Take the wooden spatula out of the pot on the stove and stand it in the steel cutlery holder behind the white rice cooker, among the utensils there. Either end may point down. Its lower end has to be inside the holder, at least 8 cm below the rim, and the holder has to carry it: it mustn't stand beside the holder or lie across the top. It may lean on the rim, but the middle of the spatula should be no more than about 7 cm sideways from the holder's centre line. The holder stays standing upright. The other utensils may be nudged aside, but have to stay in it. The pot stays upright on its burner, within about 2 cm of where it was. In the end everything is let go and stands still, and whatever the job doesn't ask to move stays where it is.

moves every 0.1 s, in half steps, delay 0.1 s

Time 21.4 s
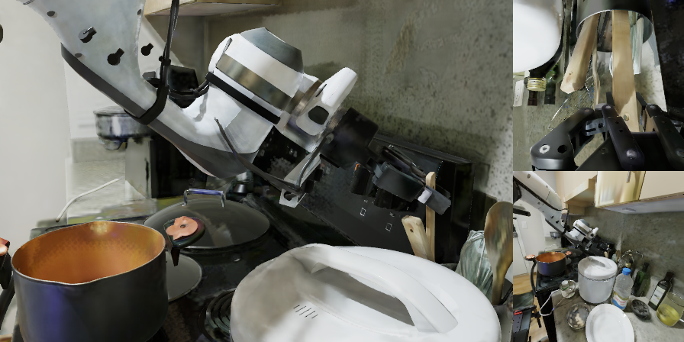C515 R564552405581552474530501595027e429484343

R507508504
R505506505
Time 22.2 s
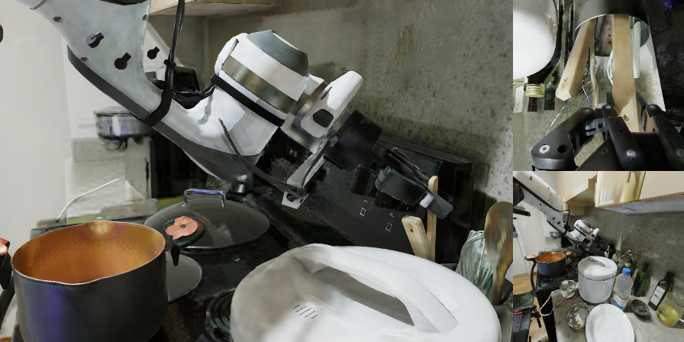C515 R564554406580555474531499595027e430485343

hold
R499498496
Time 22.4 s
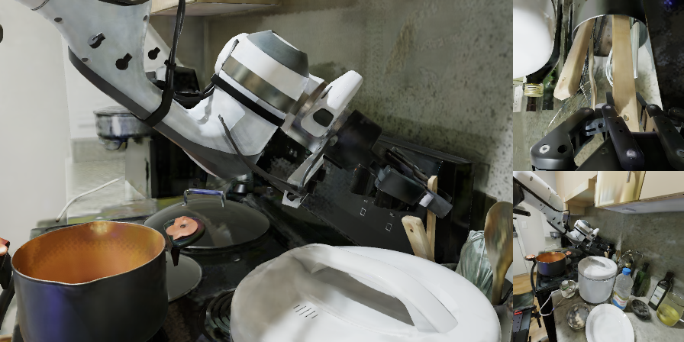C515 R565554406580555474531499595027e430485344

R499498496
R499500496
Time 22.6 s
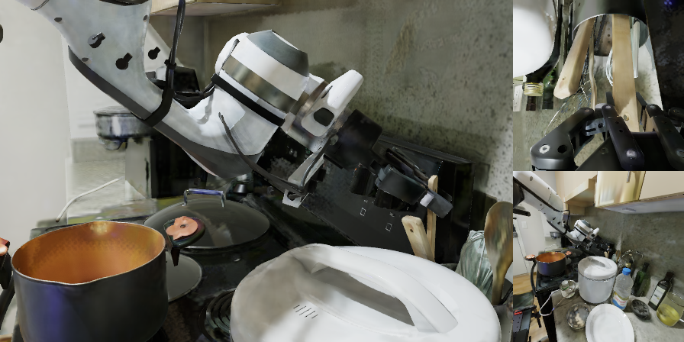C515 R565554406580555474531500595027e430485344

R497500497
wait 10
R498500499500500500528
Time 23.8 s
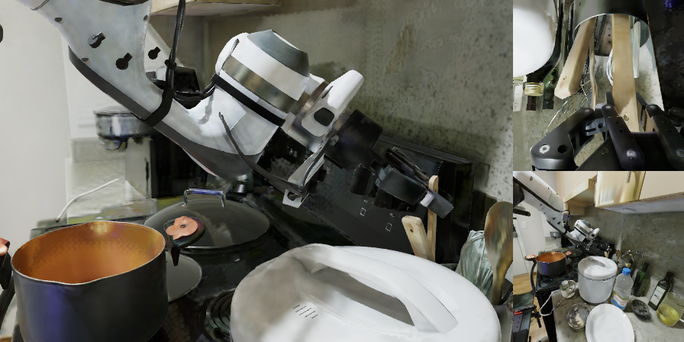C515 R565554406580554474531500595027e430485344

R498500499500500500528
R498500499500500500528
